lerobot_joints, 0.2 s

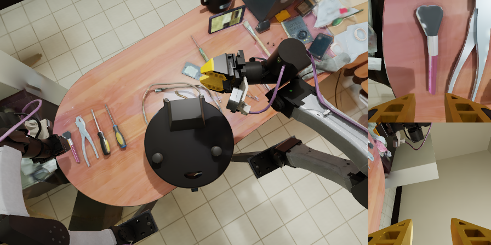R joints 8 69 42 25 -60 -80, 307 -126 315, 39 92 -1, 18 -7 98, 31. L joints 11 112 87 -63 0 9, 366 381 81, 2 1 -100, 3 -100 -1, 23. Camera 148 10 775, 16 -8 -98, -44 -90 0
{"right_j1.pos": 7.5, "right_j2.pos": 68.5, "right_j3.pos": 42.3, "right_j4.pos": 25.4, "right_j5.pos": -59.6, "right_j6.pos": -79.9, "right_grip.pos": 34, "left_j1.pos": 10.8, "left_j2.pos": 112.3, "left_j3.pos": 87.2, "left_j4.pos": -63.4, "left_j5.pos": -0.2, "left_j6.pos": 9.3, "left_grip.pos": 25}

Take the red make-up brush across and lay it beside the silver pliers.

{"right_j1.pos": 7.5, "right_j2.pos": 68.5, "right_j3.pos": 42.3, "right_j4.pos": 25.4, "right_j5.pos": -59.6, "right_j6.pos": -79.9, "right_grip.pos": 34, "left_j1.pos": 10.8, "left_j2.pos": 110.1, "left_j3.pos": 92.4, "left_j4.pos": -72.5, "left_j5.pos": -0.1, "left_j6.pos": 9.3, "left_grip.pos": 26}
